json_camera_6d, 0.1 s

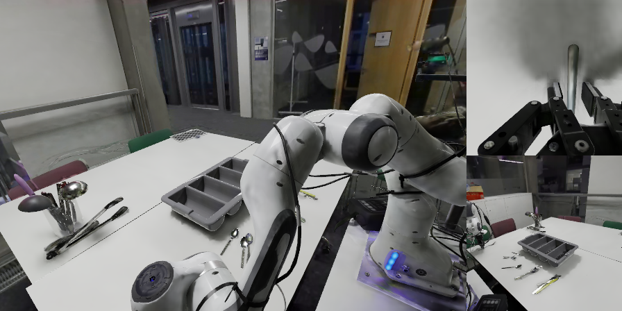R -113 512 514, 6 90 42, -60 37 -71, 29. Camera 689, -6 -91 -42
{"arm": {"position": [-0.113, 0.512, 0.514], "rotation": [0.800, 0.212, -0.561, -0.598, 0.370, -0.711], "gripper": 0.029}}

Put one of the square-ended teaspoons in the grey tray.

{"arm": {"position": [-0.112, 0.513, 0.514], "rotation": [0.799, 0.208, -0.564, -0.599, 0.361, -0.715], "gripper": 0.029}}
